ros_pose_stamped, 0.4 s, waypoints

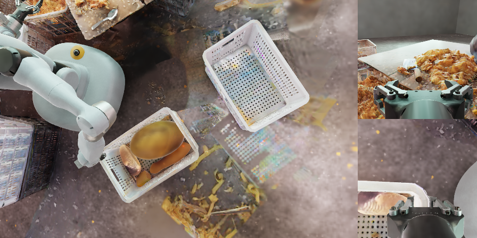R -363 -327 247, -12 24 -96, 64 76 11, 33. L 416 201 438, 95 -15 -28, -15 -99 0, 102. Camera -41 -905 1438, -1 14 -99, 26 -96 -14
right_pose: {position: {x: -0.3626, y: -0.3270, z: 0.2468}, orientation: {x: -0.335, y: -0.933, z: -0.092, w: 0.097}}
right_gripper: {position: 0.0327}
left_pose: {position: {x: 0.4165, y: 0.2012, z: 0.4385}, orientation: {x: 0.797, y: -0.059, z: 0.599, w: 0.048}}
left_gripper: {position: 0.1018}

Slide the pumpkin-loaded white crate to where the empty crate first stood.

right_pose: {position: {x: -0.3931, y: -0.3505, z: 0.2569}, orientation: {x: -0.321, y: -0.938, z: -0.066, w: 0.112}}
right_gripper: {position: 0.0304}
